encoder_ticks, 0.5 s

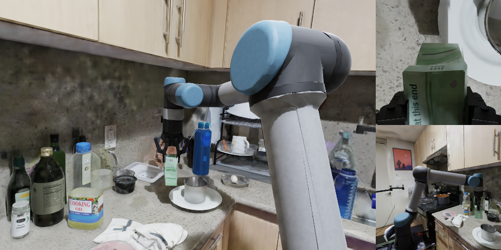R joints -209 -68 80 -102 -90 20, 628 -190 197, 0 0 -100, -75 -67 0, 36. Camera 83 460 475, 58 -80 -17, -80 -60 6
-326,1275,2956,892,1024,2271,36

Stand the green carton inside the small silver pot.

-443,1281,2942,897,1024,2155,36
